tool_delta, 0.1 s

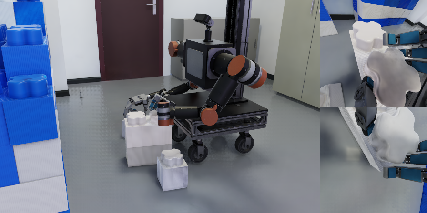R -180 863 2148, 7 100 4, 98 -6 -19, 68, tips -99 -44 147, -149 -181 138, -93 -158 141, -34 -120 110. L -14 708 1735, -48 87 -10, -44 -14 89, 66, tips -101 49 144, -128 161 144, -100 178 142, -31 118 106. Camera 1041, 0 34 94, 100 0 0

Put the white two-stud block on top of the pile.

R500500482500500500489t500500500i500500500m500500500 L506475500499500503490t499500500i500500500m500500500r500500500
